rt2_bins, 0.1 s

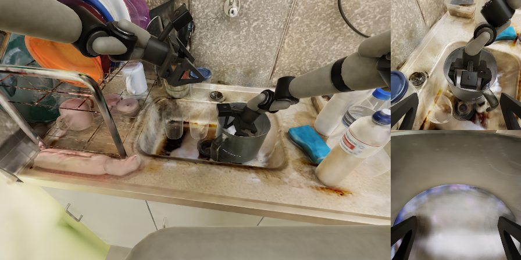R 529 -72 -40, -5 47 -88, 99 10 0, 89. L 524 55 217, 24 -83 -51, -97 -25 -5, 89. Base. Camera 65 60 462, 70 -2 -72, -1 -100 1

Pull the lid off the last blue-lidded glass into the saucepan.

0 123 131 148 132 131 135 1 128 128 128 128 128 128 0 128 128 128
